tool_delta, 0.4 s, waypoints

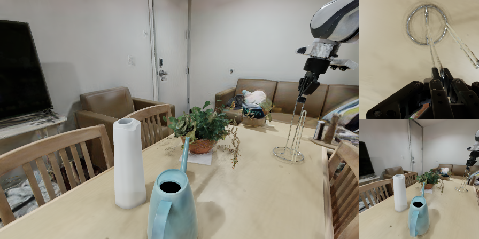R 511 183 717, -16 99 4, -27 -1 -96, 6. Camera 458, 0 35 94, 100 0 0

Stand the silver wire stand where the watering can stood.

R499495508500500498494
